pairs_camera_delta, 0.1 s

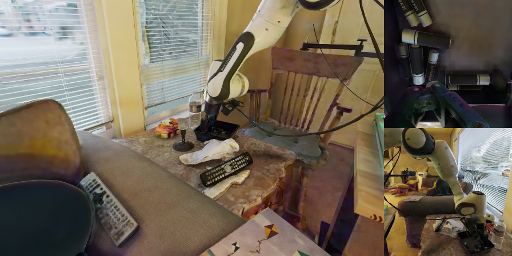R 69 22 1051, -15 86 49, -48 37 -80, 63. Camera 476, 1 -91 -42

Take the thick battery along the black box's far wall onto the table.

position x=-1 y=+0 z=+0 rotation rx=+0.1 ry=-0.6 rz=+0.3
